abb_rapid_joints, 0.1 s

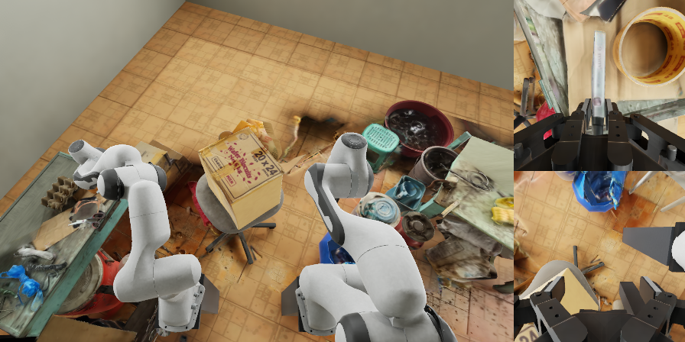R joints 0 -40 1 -154 0 111 45, 322 -276 428, -4 -1 -100, -100 -3 4, 85. L joints 14 69 36 -79 -48 132 -123, 525 756 51, 1 1 -100, 59 80 1, 17. Camera -116 -4 1388, 48 -1 -88, 3 -100 2
T_ROB_R: MoveAbsJ [0.3,-40.4,0.6,-154.0,-0.3,111.4,44.6], vmax, fine, tool0;
T_ROB_R: g_MoveTo 85.0;
T_ROB_L: MoveAbsJ [14.3,69.0,36.3,-78.6,-48.1,132.4,-122.9], vmax, fine, tool0;
T_ROB_L: g_MoveTo 17.1;

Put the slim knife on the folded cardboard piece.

T_ROB_L: MoveAbsJ [14.0,68.5,36.3,-79.4,-48.0,132.2,-122.7], vmax, fine, tool0;
T_ROB_L: g_MoveTo 0.0;
